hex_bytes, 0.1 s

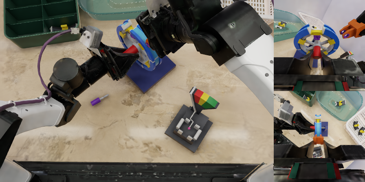R 43 567 327, -44 74 50, 74 -1 68, 37. L -22 691 353, 75 0 66, 59 -47 -66, 24. Camera 848, -1 94 33, 100 1 0

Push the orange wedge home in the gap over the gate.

800800800800800800B978157FE8018158029CFE50
